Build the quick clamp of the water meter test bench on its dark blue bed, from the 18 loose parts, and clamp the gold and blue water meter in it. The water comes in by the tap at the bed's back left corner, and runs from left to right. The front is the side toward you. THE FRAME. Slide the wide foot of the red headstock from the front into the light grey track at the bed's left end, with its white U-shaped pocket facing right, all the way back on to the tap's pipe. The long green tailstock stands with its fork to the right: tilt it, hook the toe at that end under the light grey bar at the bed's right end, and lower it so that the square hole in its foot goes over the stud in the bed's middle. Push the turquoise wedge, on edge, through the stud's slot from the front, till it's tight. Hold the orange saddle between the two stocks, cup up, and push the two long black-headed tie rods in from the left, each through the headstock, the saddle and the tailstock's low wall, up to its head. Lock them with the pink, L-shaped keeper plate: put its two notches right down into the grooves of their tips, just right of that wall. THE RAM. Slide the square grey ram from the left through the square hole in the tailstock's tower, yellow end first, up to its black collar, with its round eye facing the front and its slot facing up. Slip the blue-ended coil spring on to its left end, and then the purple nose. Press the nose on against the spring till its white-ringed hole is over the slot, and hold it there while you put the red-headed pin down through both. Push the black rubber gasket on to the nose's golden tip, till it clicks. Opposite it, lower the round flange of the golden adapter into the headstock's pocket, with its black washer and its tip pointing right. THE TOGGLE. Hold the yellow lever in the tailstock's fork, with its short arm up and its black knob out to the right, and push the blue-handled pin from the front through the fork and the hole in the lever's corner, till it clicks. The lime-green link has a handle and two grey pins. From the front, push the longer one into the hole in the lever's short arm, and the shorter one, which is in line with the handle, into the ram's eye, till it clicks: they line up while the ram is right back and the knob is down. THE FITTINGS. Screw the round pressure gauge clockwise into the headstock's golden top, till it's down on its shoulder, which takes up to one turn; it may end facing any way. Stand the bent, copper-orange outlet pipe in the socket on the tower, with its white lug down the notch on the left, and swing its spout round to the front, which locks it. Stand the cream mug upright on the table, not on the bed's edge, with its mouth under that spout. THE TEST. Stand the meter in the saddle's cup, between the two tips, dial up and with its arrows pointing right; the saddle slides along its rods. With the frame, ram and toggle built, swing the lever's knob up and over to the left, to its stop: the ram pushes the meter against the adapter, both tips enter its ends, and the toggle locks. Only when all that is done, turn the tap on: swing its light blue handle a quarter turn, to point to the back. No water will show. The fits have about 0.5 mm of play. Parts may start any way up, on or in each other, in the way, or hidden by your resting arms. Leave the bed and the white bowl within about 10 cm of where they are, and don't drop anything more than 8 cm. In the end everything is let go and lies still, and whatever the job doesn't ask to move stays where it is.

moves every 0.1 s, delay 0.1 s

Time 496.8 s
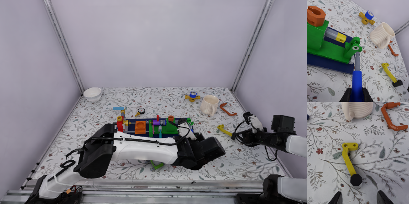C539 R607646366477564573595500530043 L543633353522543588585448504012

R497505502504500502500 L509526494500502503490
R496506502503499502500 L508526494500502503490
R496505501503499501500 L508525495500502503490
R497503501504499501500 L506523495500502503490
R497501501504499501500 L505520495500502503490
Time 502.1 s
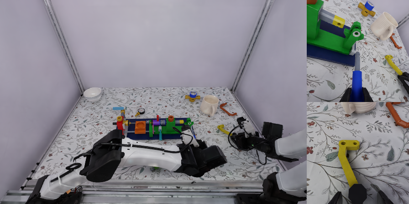C539 R605657370478561576595497531044 L546641351524543587587451501012

R498501502
hold
hold
hold
hold
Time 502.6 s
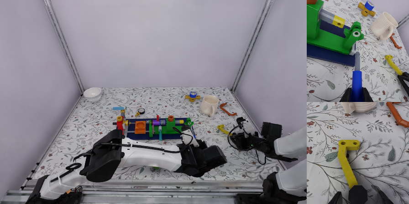C539 R605657370478561576595497530044 L546641351524543587587451501012

hold
R500499500500500500460
R501498500501500499460
R501498500501499499473
R501498500501499499482
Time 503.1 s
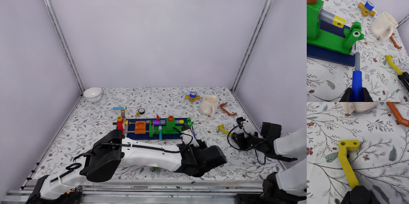C539 R605658370477561576595498530019 L546641351524543587587451501012

R500498500501499499482
R500498500501499499482
hold
hold
hold
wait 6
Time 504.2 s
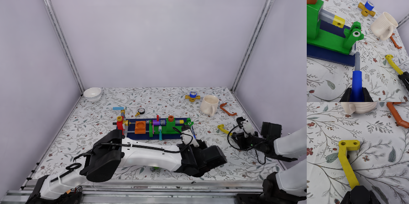C539 R605657370477560577595497530020 L546641351524543587587451501012

R496488500503496498490
R493476502507493495490
R488466504512489491490
R484464506516486489490
R480472505515484488490
